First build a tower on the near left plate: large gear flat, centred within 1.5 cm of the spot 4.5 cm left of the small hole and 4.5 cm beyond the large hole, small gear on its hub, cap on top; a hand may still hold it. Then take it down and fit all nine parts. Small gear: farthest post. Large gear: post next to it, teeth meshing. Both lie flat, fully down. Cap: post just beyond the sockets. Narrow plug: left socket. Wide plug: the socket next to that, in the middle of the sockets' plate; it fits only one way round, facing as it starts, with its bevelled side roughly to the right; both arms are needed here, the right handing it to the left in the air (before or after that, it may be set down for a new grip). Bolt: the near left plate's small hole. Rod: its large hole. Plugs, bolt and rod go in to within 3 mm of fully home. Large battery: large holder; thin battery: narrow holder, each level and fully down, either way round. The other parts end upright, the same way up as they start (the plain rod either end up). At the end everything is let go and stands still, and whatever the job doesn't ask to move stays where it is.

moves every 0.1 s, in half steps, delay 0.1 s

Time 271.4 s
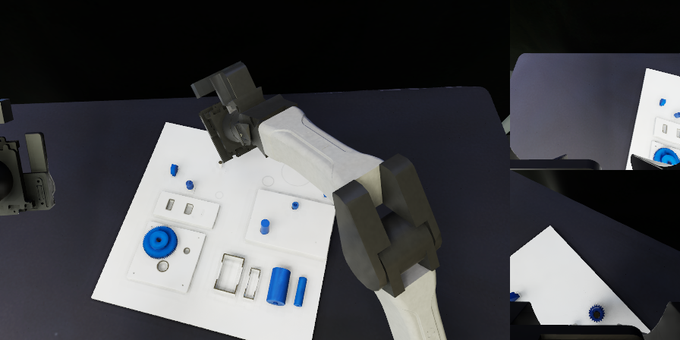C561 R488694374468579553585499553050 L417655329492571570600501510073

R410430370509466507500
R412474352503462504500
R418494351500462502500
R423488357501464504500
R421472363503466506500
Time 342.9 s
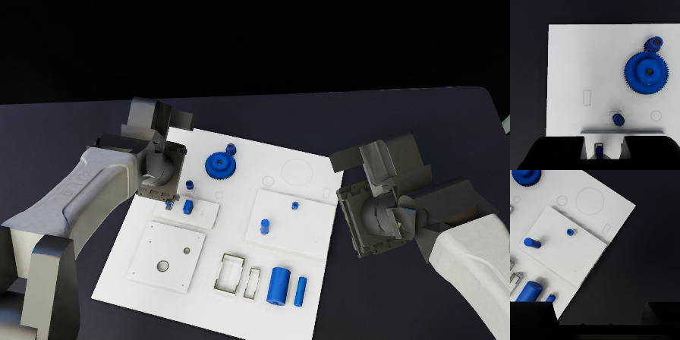C561 R543675316486591539594500534028 L461698346510591540597499477007

L499510496
L497510492
L497510492
L497510492
L499510492
L499510492
L499510494
L499508496
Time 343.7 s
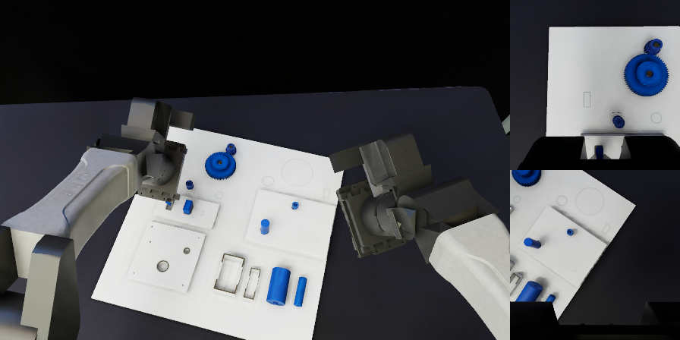C561 R543675316486591539594500534028 L461698346510591541597499477007

L498504498
L498504498
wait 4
L500510498
L500518498496500501494
L499516496494500501494
L501514496
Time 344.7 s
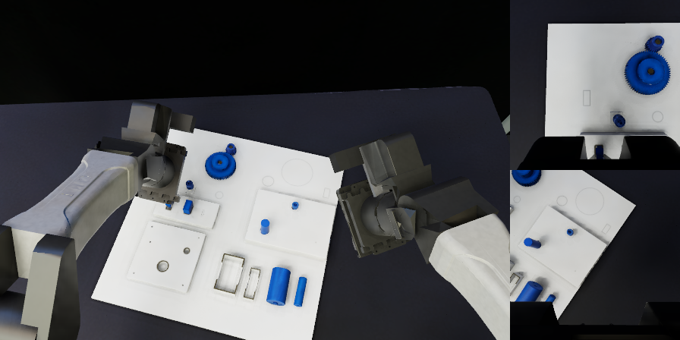C561 R543675316486591539594500534028 L461699346510591541597499477007

L501514496
L501514496
L501514496
L501514496
L500512498
L500510500
L500508500
L500508500
L500508500
